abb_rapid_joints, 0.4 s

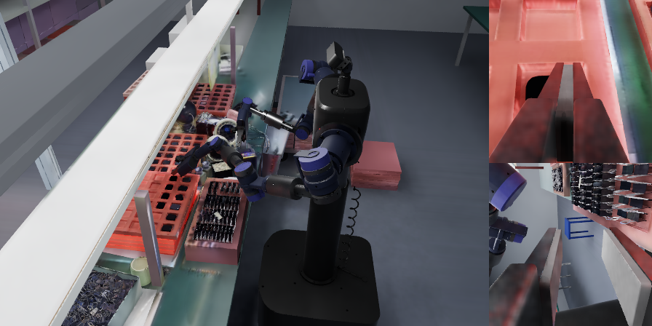R joints 101 -74 -60 -88 89 108 12, 394 -270 139, 1 96 -26, 0 -26 -96, 23. L joints 23 112 -3 -24 -23 55 -84, 694 -110 38, 72 -9 -69, -6 -100 6, 0. Camera 108 1551 1277, 12 -82 -56, -99 -14 0
T_ROB_R: MoveAbsJ [101.1,-74.0,-59.7,-88.0,89.1,107.7,12.2], vmax, fine, tool0;
T_ROB_R: g_MoveTo 23.3;
T_ROB_L: MoveAbsJ [23.0,112.4,-2.6,-23.8,-23.3,54.8,-84.1], vmax, fine, tool0;
T_ROB_L: g_MoveTo 0.0;

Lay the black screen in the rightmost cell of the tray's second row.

T_ROB_R: g_MoveTo 22.2;
T_ROB_L: MoveAbsJ [23.0,113.0,-1.9,-22.0,-23.8,54.0,-84.6], vmax, fine, tool0;
